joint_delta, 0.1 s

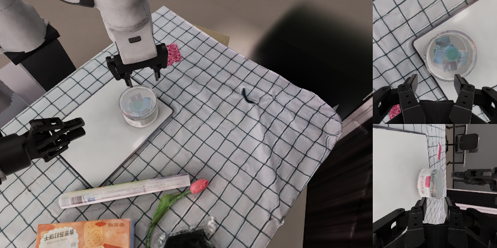R joints 7 29 20 -130 115 129 61, 456 153 105, 17 93 -33, 5 33 94, 30. L joints -7 8 18 -140 -5 148 0, 473 352 113, -1 0 -100, -50 -87 0, 58. Camera 808 142 621, -30 33 -90, 75 67 0

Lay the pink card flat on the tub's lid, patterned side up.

R500500500500500500500499 L540492520484490506579505
